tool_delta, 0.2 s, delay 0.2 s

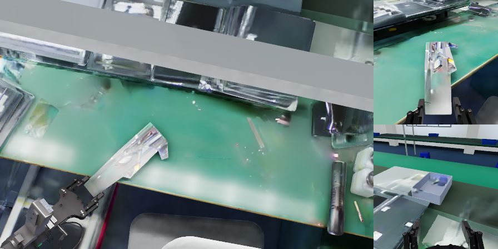R 401 799 339, -18 22 96, 98 0 18, 70. L -235 1061 145, 69 31 65, 68 2 -73, 48. Camera 1089, 0 96 28, 100 0 0

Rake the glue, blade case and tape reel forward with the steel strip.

L522516560512502500456
